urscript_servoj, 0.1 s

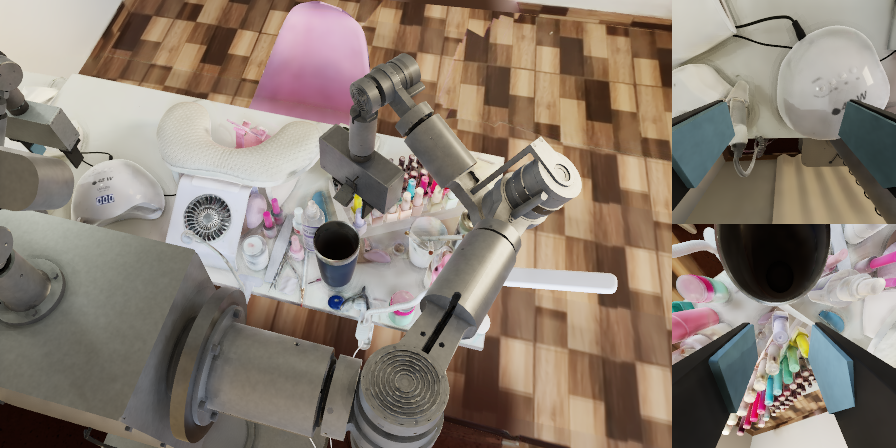R joints -11 70 25 -78 75 108 -99, 407 -250 218, 0 0 -100, 47 88 0, 39. L joints -123 -91 104 -110 -10 139 -20, 399 405 164, 4 -1 -100, -1 -100 0, 82. Camera -119 -345 1049, 49 13 -86, 25 -97 0
servoj([-0.2003, 1.2275, 0.4319, -1.3620, 1.3004, 1.8767, -1.7195]) # right
rq_move(135) # right
servoj([-2.1435, -1.5953, 1.8204, -1.9133, -0.1734, 2.4307, -0.3486]) # left
rq_move(0) # left

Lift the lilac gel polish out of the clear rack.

servoj([-0.2347, 1.2203, 0.4166, -1.3681, 1.2785, 1.8421, -1.7235]) # right
rq_move(164) # right
